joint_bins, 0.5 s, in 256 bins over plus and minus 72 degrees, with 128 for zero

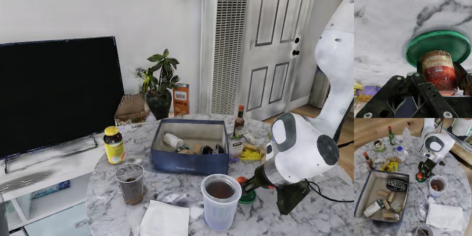R joints -23 37 26 -134 -148 149 147, 508 60 28, 58 -8 -81, 15 99 0, 45. Camera 262 617 595, 64 -62 -45, -70 -71 -2

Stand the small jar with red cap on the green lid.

128 128 128 128 128 128 128 33
